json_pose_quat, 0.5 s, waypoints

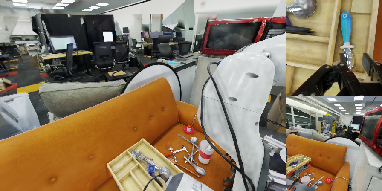R 361 376 247, 12 -44 -89, -99 5 -16, 34. Camera 335 585 903, 54 -68 -49, -79 -61 -3
{"arm": {"position": [0.361, 0.376, 0.247], "rotation": [0.108, 0.658, -0.716, 0.208], "gripper": 0.034}}

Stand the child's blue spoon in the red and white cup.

{"arm": {"position": [0.361, 0.398, 0.251], "rotation": [0.114, 0.671, -0.702, 0.209]}}
